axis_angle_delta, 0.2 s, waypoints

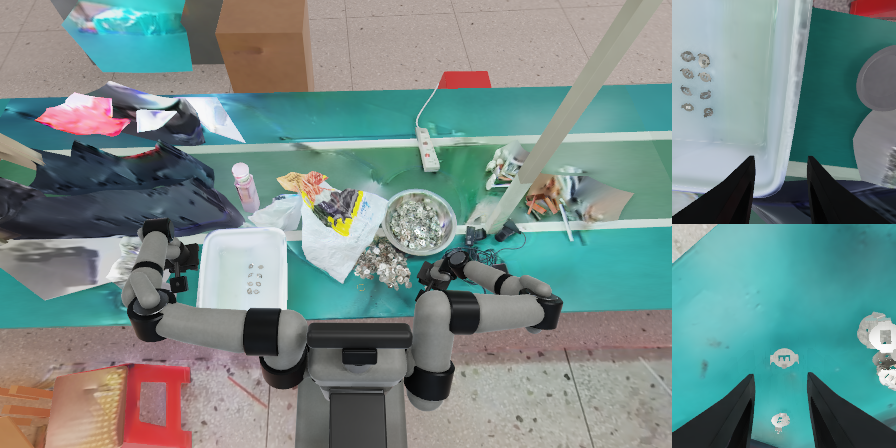R 310 -271 41, -1 0 -100, 52 86 -1, 33. L 301 490 236, 0 0 -100, -17 99 0, 32. Camera -159 29 1352, 48 2 -88, 0 -100 -2

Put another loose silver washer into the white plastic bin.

right position: 0.0 0.0 -0.3; rotation: 0.42 -0.91 0.04 0.6; gripper: 3.4
left position: 0.0 0.0 0.3; rotation: -0.09 -0.33 0.94 0.8; gripper: 3.4
